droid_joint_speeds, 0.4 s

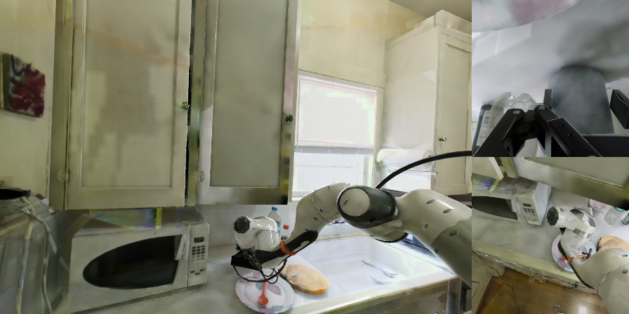R joints -21 60 29 -72 -89 131 102, 835 -113 37, 44 -54 -71, 77 63 0, 64. Camera 95 509 549, 83 -55 -1, -55 -83 5

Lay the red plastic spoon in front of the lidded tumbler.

[-0.03, -0.31, 0.06, -0.46, 0.03, -0.04, 0.20, 0.30]
